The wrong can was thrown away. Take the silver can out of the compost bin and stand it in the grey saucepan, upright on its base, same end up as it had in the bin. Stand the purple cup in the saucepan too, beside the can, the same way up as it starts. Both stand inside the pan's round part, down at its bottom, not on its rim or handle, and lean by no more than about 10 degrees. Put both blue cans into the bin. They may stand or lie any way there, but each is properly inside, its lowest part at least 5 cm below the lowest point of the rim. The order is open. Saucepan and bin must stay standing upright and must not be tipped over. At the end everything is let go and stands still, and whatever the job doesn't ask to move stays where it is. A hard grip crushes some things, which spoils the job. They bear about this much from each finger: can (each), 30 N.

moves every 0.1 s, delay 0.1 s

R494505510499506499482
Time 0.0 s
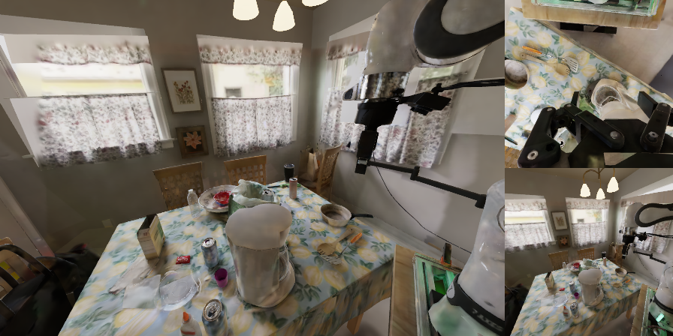C520 R571544351495600498440495420088e663487272

R489510521499511499482
R483515533498518498484
R479519541497522498494
R482515536497519498500
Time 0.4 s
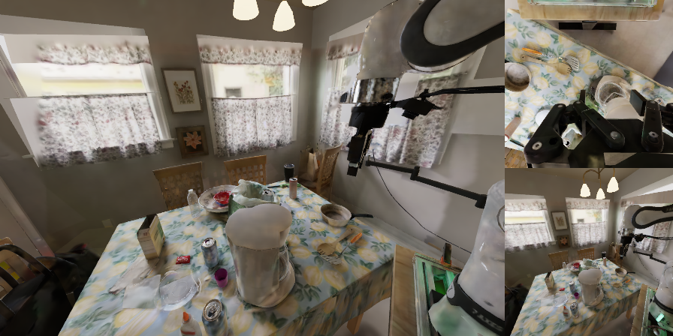C520 R568547356494600499433495426070e660484274

R480514538496520498500
R478512539496521498500
R480509533497519498500
R478510535496520498500
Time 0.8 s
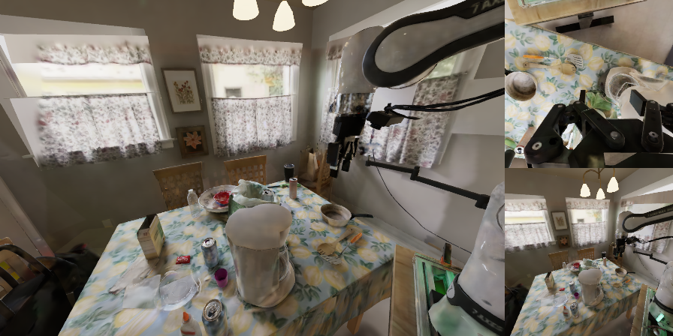C520 R564553366496600497420495440070e650477280

R476512537496522499500
R478509532497518499500
R477511535496520499500
R476513537496522499500
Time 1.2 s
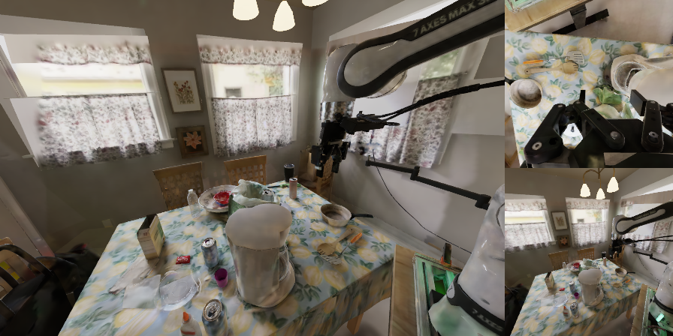C520 R559557375496600496411495455070e641472288

R479510532497519500500
R477512535496520500500
R476513537496521500500
R479509531497518500500
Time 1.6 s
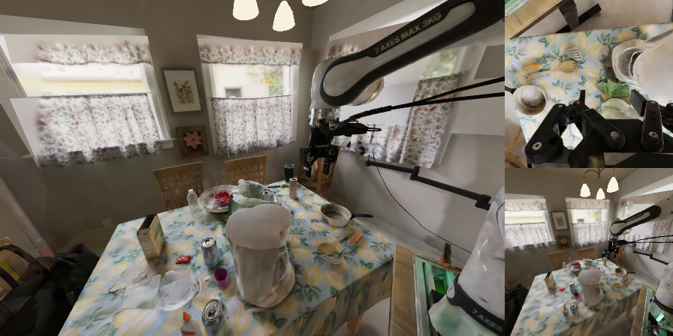C520 R555561384496600494404494473070e632470296

R477512534496520500500
R475513536496522500500
R479510530497518500500
R477512534496520501500
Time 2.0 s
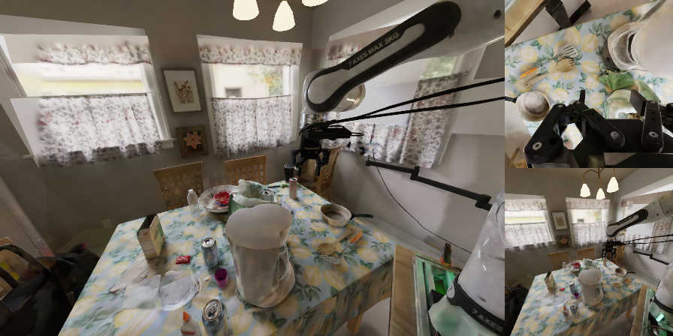C520 R550566392495600493401494491070e625469305

R475514536496522501500
R480510530497518501500
R478512532496520501500
R476513535496523502500
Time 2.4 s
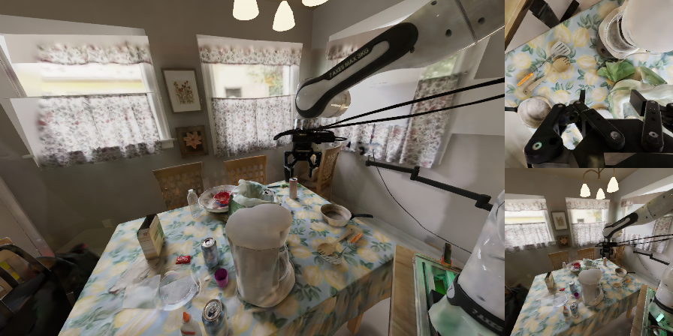C520 R545570401493599491401494509070e619469314

R474514538496526502500
R473516541496527502500
R474517541495528503500
R474517540495528503500
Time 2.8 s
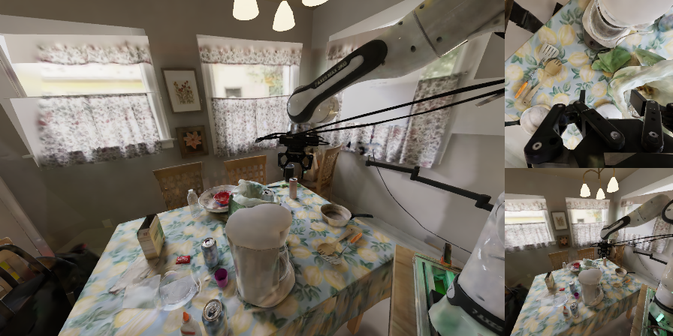C520 R540574410490599491405493532070e613471322

R475516539495529503500
R476515538496529503500
R477514536496529504500
R478513534496529504500
